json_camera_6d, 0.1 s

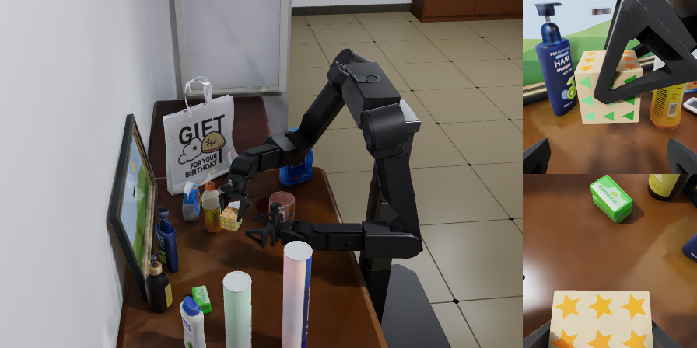R -101 141 1785, -24 97 -4, -93 -22 31, 54. L -27 172 1771, -93 -11 36, 36 -51 78, 80. Camera 1312, 0 -83 -56
{"right": {"position": [-0.101, 0.141, 1.785], "rotation": [-0.290, -0.116, -0.950, -0.926, -0.217, 0.309], "gripper": 0.054}, "left": {"position": [-0.027, 0.172, 1.771], "rotation": [-0.096, -0.854, -0.511, 0.359, -0.509, 0.782], "gripper": 0.080}}

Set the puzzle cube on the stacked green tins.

{"right": {"position": [-0.101, 0.141, 1.784], "rotation": [-0.290, -0.116, -0.950, -0.926, -0.217, 0.309], "gripper": 0.013}, "left": {"position": [-0.067, 0.162, 1.786], "rotation": [-0.100, -0.841, -0.532, 0.349, -0.531, 0.773], "gripper": 0.082}}
